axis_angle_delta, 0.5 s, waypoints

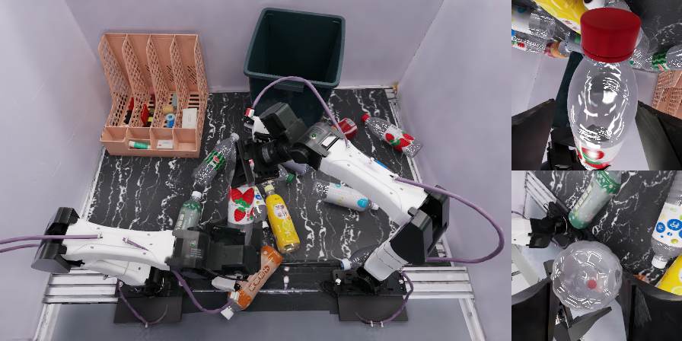R 200 48 262, 9 73 -68, 46 -63 -62, 57. L 107 48 188, 55 -34 -76, 23 94 -26, 88. Camera -178 13 947, 51 0 -86, 0 -100 0

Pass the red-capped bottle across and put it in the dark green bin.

right position: 1.8 -1.2 2.0; rotation: 0.17 -0.43 -0.88 4.8; gripper: 1.6
left position: -3.7 5.6 7.6; rotation: -0.31 0.47 0.83 17.3; gripper: 8.9
